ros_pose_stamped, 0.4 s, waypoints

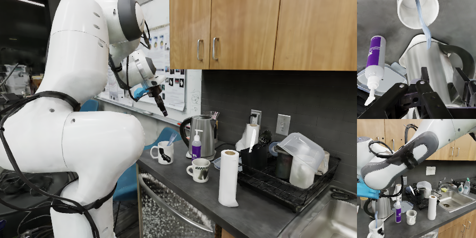R 580 449 280, 42 -12 -90, 53 84 13, 37. Camera -104 -398 517, 66 71 -24, 73 -68 0
pose: {position: {x: 0.5796, y: 0.4491, z: 0.2799}, orientation: {x: 0.282, y: 0.933, z: 0.000, w: 0.223}}
gripper: {position: 0.0366}

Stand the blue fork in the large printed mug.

pose: {position: {x: 0.5791, y: 0.4500, z: 0.2802}, orientation: {x: 0.283, y: 0.933, z: 0.001, w: 0.221}}
gripper: {position: 0.0370}
